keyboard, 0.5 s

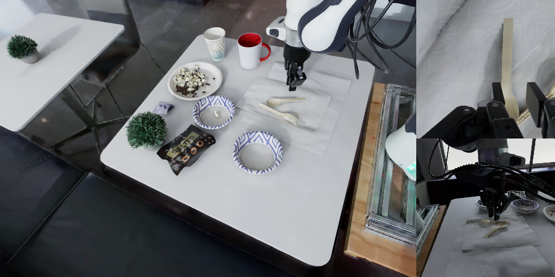R 186 585 588, 0 100 0, 8 0 -100, 26. Camera 669, -12 82 56, 99 15 0

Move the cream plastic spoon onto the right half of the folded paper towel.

> a8 f29 s2
